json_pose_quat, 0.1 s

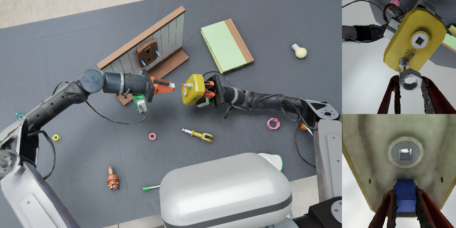R 444 -100 220, 18 78 60, -98 13 12, 18. L 458 -4 253, -15 -91 -39, 83 10 -55, 21. Camera 164 69 1029, 26 -7 -96, -25 -97 0
{"right": {"position": [0.444, -0.100, 0.220], "rotation": [0.652, -0.252, 0.371, 0.611], "gripper": 0.018}, "left": {"position": [0.458, -0.004, 0.253], "rotation": [0.207, 0.434, 0.714, -0.510], "gripper": 0.021}}

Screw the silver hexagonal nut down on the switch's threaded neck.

{"right": {"gripper": 0.000}, "left": {"position": [0.459, -0.020, 0.263], "rotation": [0.209, 0.436, 0.709, -0.514], "gripper": 0.003}}
